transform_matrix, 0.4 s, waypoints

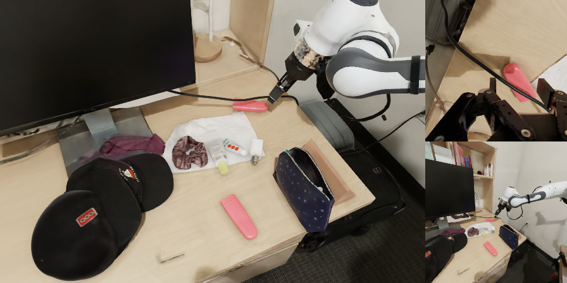R 749 -102 83, 32 11 -94, -33 94 0, 59. Camera 316 398 686, 51 -33 -79, -54 -84 0
matrix: -0.888 -0.329 0.321 0.749 -0.310 0.944 0.108 -0.102 -0.338 -0.003 -0.941 0.083; gripper: 0.059

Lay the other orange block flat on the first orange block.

matrix: -0.871 -0.375 0.317 0.758 -0.353 0.927 0.126 -0.087 -0.341 -0.002 -0.940 0.024
